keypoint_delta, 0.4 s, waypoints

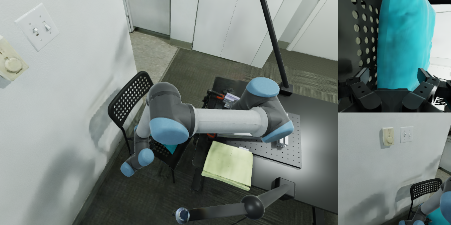R -88 1077 458, 45 47 76, 23 -88 41, 85. Camera 849, 0 85 53, 100 0 0

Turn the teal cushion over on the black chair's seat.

R524518540502498505501487503
